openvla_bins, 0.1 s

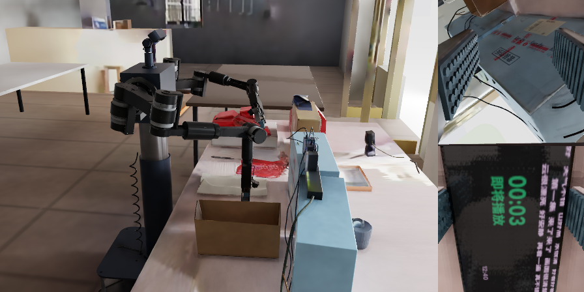R 114 259 1703, 0 94 35, -10 35 -93, 70. L 207 -112 1997, 6 70 -71, 45 62 65, 49. Camera 852, 0 -94 -34

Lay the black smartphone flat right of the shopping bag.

128 129 128 128 128 128 193 128 128 128 128 128 128 152
